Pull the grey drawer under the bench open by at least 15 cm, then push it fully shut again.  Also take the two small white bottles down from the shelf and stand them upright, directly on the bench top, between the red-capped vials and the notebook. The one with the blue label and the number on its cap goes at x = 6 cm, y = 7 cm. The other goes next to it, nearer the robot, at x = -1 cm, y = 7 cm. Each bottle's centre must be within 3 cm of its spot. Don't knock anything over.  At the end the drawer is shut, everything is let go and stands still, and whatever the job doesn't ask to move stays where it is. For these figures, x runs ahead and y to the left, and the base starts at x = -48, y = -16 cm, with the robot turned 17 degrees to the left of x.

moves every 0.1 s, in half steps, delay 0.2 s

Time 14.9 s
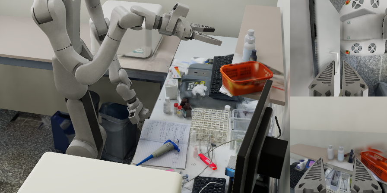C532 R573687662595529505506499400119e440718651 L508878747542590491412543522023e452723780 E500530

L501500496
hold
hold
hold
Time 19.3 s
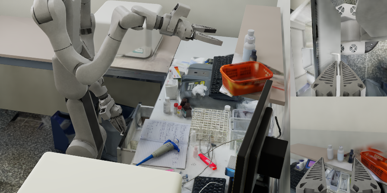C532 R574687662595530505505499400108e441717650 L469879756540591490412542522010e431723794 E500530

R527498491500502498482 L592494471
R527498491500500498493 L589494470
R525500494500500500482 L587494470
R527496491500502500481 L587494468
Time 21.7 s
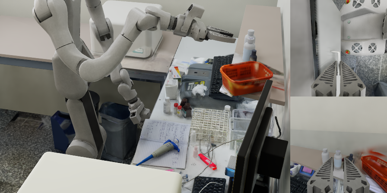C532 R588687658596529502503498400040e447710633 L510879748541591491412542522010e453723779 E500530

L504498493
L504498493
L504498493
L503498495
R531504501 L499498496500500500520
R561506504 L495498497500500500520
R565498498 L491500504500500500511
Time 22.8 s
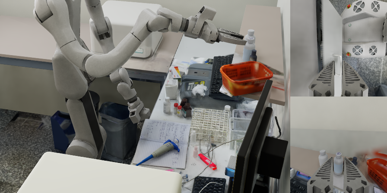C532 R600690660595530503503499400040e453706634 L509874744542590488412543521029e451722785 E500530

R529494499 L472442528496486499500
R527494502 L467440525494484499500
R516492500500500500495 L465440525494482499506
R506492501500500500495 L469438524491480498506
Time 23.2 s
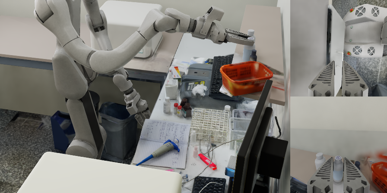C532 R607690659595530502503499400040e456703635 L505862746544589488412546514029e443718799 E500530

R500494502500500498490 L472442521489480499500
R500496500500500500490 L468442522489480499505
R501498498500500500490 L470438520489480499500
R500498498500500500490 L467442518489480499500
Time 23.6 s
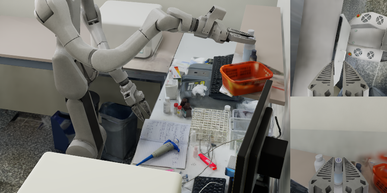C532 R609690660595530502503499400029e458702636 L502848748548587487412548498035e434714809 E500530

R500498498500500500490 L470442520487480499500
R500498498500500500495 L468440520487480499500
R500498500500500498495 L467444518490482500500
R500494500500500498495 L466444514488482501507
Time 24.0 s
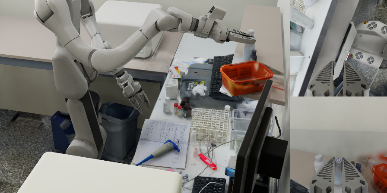C532 R609689660595530502503499400026e458702636 L500834749553584485416550481038e425708816 E500530

R500490500500500500505 L471440515487482499507
R500488500 L468448514488482501500
R502488500 L472472511492490502500
R500490502 L478478510494492501500
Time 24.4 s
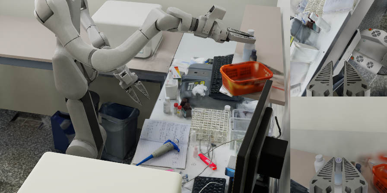C532 R609689660595530502503499400026e458702636 L498822751556581485420550467044e416703820 E500530

R500490502 L483472508494490499500
R500490502 L485474506494492499500
R500490502 L483480506494494501500
R500492500 L487484505496494501500
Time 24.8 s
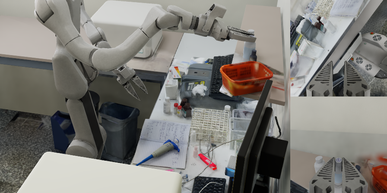C532 R609687659595530502503499400026e459701636 L495815752558580484423548458044e410699823 E500530

R500494500 L489488505496494501500
R498494500 L491490506
R499494502 L491490504498496500500
R500494502 L491490506496496501500
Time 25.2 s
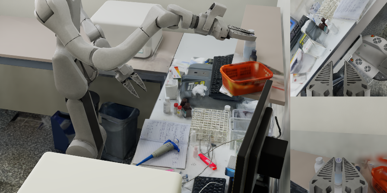C532 R609686659595530502503499400026e459700636 L494811753559579484425547453044e406696823 E500530

R500494502 L491490506
R500496502 L491496504
L493502504
L495504505
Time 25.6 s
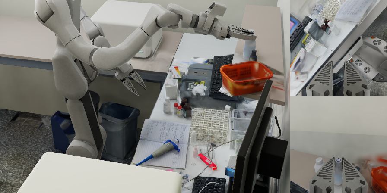C532 R609685659596530502503498400026e459700636 L493808753560578483426546451044e404695824 E500530

L495502505
L495502505
L495504505
L495504503
L497502503
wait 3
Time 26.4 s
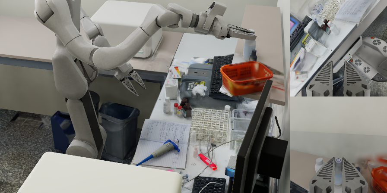C532 R609685660595530502503499400026e459700636 L492808753559579483426545451044e404695824 E500530

R471498499 L509472502493490496508
R442498498 L517442502484484494508
R452508499 L509452494486488495505
R452512499 L512454491486490495506
R441506496 L527440491484486492506
R435506497 L531432492481484490500
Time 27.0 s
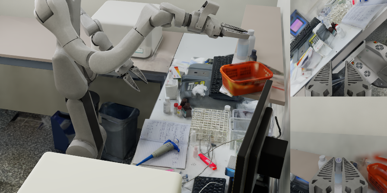C532 R601684659596529502503499400026e455704635 L495800754563576482431544442053e399691824 E500530

R435514502 L533436490482486492505
R435518504 L540438488482488492505
R435520506499496502500e458524479 L544440487482490492500
R447534509498494500500e449524467 L548444484484490494500
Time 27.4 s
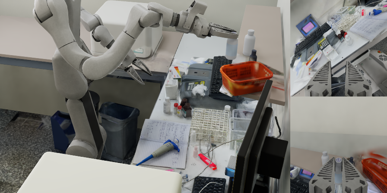C532 R588683659596529502503499400026e449709634 L502788753569570481440540430059e393689823 E500530

R457548509498492500500 L553446481484492494500
R463556515500492500500 L558446484486492493500
R466560514498492500500 L560450485486494493506
R470564520498490500500 L564452484486494493506
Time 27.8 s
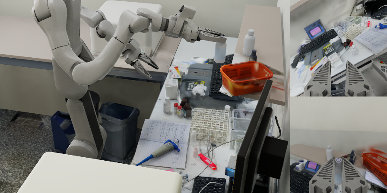C532 R578690661595529507508499400026e440714629 L511778750573565478446534423060e392691821 E500530

R472564519498490500500 L564452484488494493500
R474564519500492502500 L564450482486494493500
R472564519500492502500 L566450482486494493500
R472562521498490500500 L566452484486496493500
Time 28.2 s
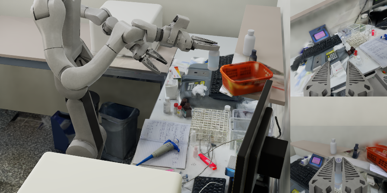C532 R573701665595529513514499401026e428717625 L522769747576560475451528418066e394697818 E500530

R470560522498490500500 L566450484486496493505
R470560522500490500500 L564452484486496493505
R469560524500492500500 L564452484486496493500
R469562524498492500500 L564452482488496495500
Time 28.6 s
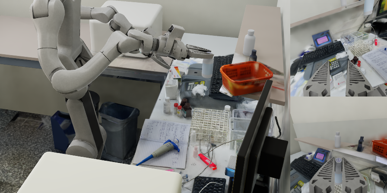C532 R568712669594529520521499402026e418719621 L534760744579554472454522414068e399704815 E500530

R467560527498492500500 L561450479488496495500
R469558524498492500500 L560448477488498493500
R468558528500492500500 L557448474488498495500
R466556529500492500500 L554446470488500495500
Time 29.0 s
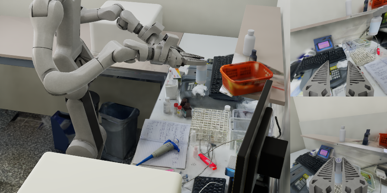C532 R562722674592529525526499403026e409719620 L545752740581549469457516411070e406710810 E500530

R466556529500492502500 L554444468488500495500
R466554529498492500500 L549446465488502495505
R464554531498494500500 L546444462490502494505
R464554531500494500500 L543446458490502494500
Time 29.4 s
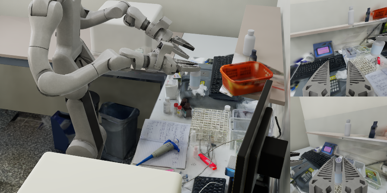C532 R556732680591529530531499405026e402720619 L555742735583544466457510410071e415716806 E500530

R463550534500494500500 L541444457491504496500
R463550534500494500500 L538444456493504496500
R463548536500494500500 L536444452493504496500
R461550534498494500500 L534444453493504496500
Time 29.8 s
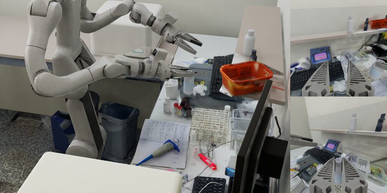C532 R550742686590529533535499406026e396720621 L563732727583540461455506411074e426720801 E500530

R462548536500494500500 L532442453495506495500
R462546536500494500500 L531442451495506495500
R463548536 L531442449495506495500
R465550535500494500500 L529442450493506496500
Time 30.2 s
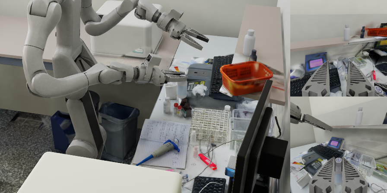C532 R543752692589529536538499407026e391721622 L569722717582537456452504412074e437721795 E500530

R469552532 L529442452493506496500
R475556525 L531444449495506495500e563490480
R481560521 L533444449495506495500e564486482
R483560516500496500500 L535446456497504495500
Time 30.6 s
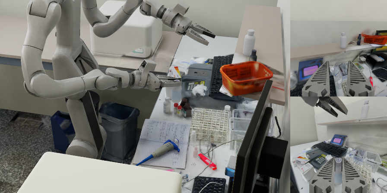C532 R537762697588530538540499408026e388721625 L574712707581533451448501415074e448721790 E500530

R489562513 L540450455497504497500
R494562508e502512533 L546454454495504497500
R498556509e504512532 L547458457
R496536507 L532470472
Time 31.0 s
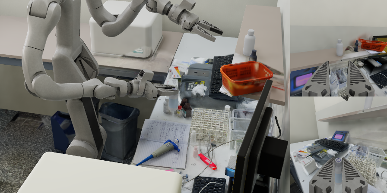C532 R535775699587530539541499409026e387723629 L581704698580530448445500416074e460719786 E500530

R494528510 L530474480e534480498
R498526509 L533482482e535478502
R496526509 L534480486
R498518509 L528482487
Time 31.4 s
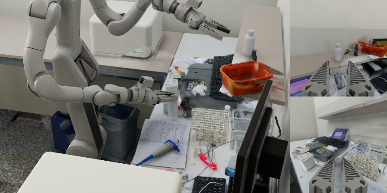C532 R535783699587530538541499409026e388725634 L587700692579529446444499417074e468715782 E500530

R497514511 L519484487
R497512511 L518486489
R496510509 L517488492e514488507
R496508509 L517488492e515486509
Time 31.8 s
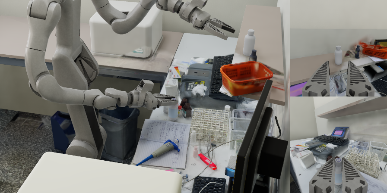C532 R535788699587530538540499409026e389725636 L591698690579529446444499417074e472713781 E500530

R497508511 L516488496
R495508512 L515488494
R494506510 L513490493
R494502510 L507492494
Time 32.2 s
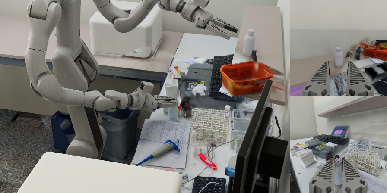C532 R535790699587530538540499409026e390726637 L594697689579529447445499417074e475711782 E500530

R497500511 L503492497
R497500511 L503492497
R494500510 L503494497
R494500510 L503494497
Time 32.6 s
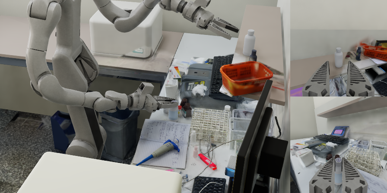C532 R535790699587530538540499408026e390726637 L595697688579529447445499417074e476710781 E500530

R494500510 L502496500
R496500507
R497500505
hold
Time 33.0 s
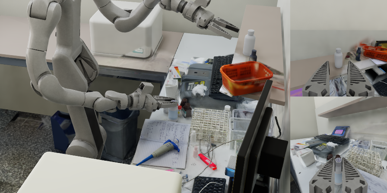C532 R535790700587530539541499409026e390726637 L595696688579529447444499417074e476710781 E500530

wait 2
R500502500 L525502484
R500504500 L550504469
R500504500 L554502468
R500504500500500500522 L555500466
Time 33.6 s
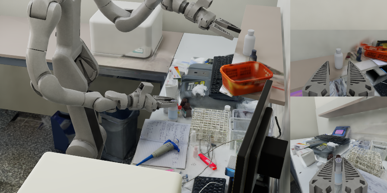C532 R535790700587530539541499409026e390726637 L598697686580529447445499417074e478709780 E500530

R500504500500500500522 L559502463
R500502500500500500514 L550498469
L537496476
R479482491 L517496486498502499495
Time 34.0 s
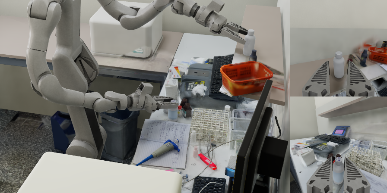C532 R534791700587530539541499409046e390726637 L609699680580529447445499416074e485704776 E500530

R456466480 L504498493498502500495
R449466459499504502505 L500502498500502500490
R452468448499508504505 L498502500500500500490
R458470448499508506500 L498502500500500500490
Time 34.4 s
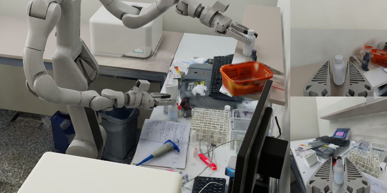C532 R531786700587528540542498409047e387725634 L613698677580528447445499417069e487701774 E500530

R462472447498510507508 L498502500500500502490
R469470440498512507508 L500502500500500502490
R469472442499512506505 L500502500500500500490
R471472441499512506509 L500494500500500500490
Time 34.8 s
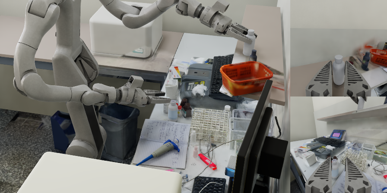C532 R523777689589530534536498407055e376718625 L613698677580528446444499417050e487701774 E500530

R470472444498512507509 L500490500500500500495
R473474447498512507505 L500488500500500500495
R477488466499508506500 L500490500500500500495
R481492472499506504508 L500488500500500500505
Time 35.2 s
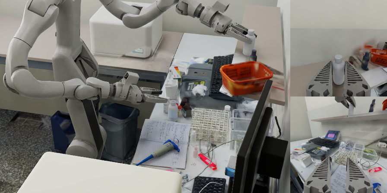C532 R519769677591533526528498404065e370711618 L613698677580528447444499417049e487701774 E500530

R484490469499506504508 L500488500
R487490470501506504505 L500488500
R488494476501506504500 L500490500
R489494480501506504500 L500490500
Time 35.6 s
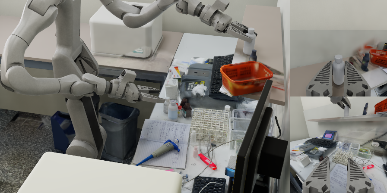C532 R516765672591535522524498403072e367707614 L613696677580528447444500417049e488701773 E500530

R492496483 L500490500
R492500483 L500492500
R494498483499504502500 L500494500
R494496485 L500494500
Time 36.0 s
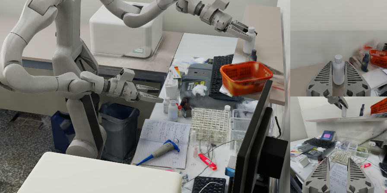C532 R515763669591536520522499402073e366704612 L613695677580528447444500417049e488700773 E500530

R492498485 L500492500
R495500487 L500494500
R498500492
R499502494e495502505
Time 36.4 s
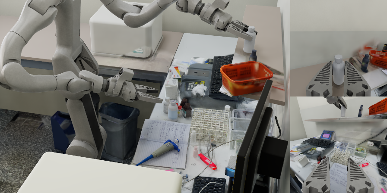C532 R514762667591536519521498402073e365703610 L613694677580528447444499417049e489700773 E500530

R499504494
R497506497
R499504496
R499504496
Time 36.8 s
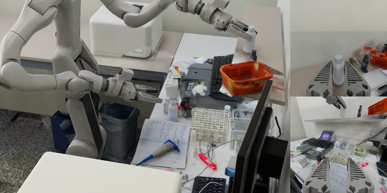C532 R514761666591536519521499402073e364702611 L613694677580528447444499417049e489700773 E500530

R499502496
hold
hold
hold
hold
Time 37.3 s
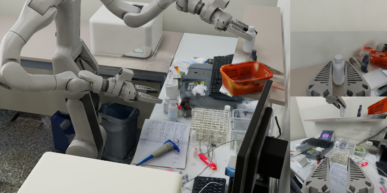C532 R514762666591537518520498402073e364702611 L613694677580528447444499417049e488700774 E500530

L475498516
L450498531
L450508531
L448514531
L441510537
L437510538
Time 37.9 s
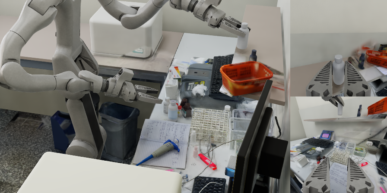C532 R514762666591537518520499402073e364702611 L606692681580528446444499417049e485703776 E500530

L437524536
L436534532e448526548
L439540529500502502500e447520552
L453550526500504500500
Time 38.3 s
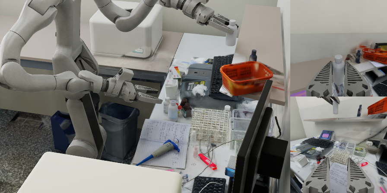C532 R514762666591537518520499402073e364702611 L593693689580527446444499417049e476710782 E500530

L460564514
L461574510502504501500
L461574508
L460574506500506502500
